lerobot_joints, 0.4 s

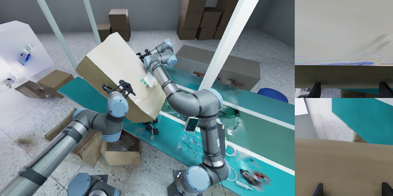R joints -73 -129 -46 -80 150 33, 726 26 437, -14 86 -49, -21 -50 -84, 88. L joints -114 -69 -119 -33 126 33, 437 141 456, 80 29 -53, -27 -63 -73, 88. Camera -92 -45 989, 66 -3 -75, -5 -100 -1
{"right_j1.pos": -72.7, "right_j2.pos": -129.2, "right_j3.pos": -45.5, "right_j4.pos": -80.3, "right_j5.pos": 150.0, "right_j6.pos": 33.3, "right_grip.pos": 100, "left_j1.pos": -113.9, "left_j2.pos": -68.7, "left_j3.pos": -118.7, "left_j4.pos": -33.5, "left_j5.pos": 126.0, "left_j6.pos": 33.1, "left_grip.pos": 100}

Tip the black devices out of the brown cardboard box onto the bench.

{"right_j1.pos": -70.9, "right_j2.pos": -128.9, "right_j3.pos": -43.2, "right_j4.pos": -80.1, "right_j5.pos": 144.6, "right_j6.pos": 41.3, "right_grip.pos": 100, "left_j1.pos": -101.3, "left_j2.pos": -64.0, "left_j3.pos": -119.0, "left_j4.pos": -35.0, "left_j5.pos": 109.6, "left_j6.pos": 40.0, "left_grip.pos": 100}
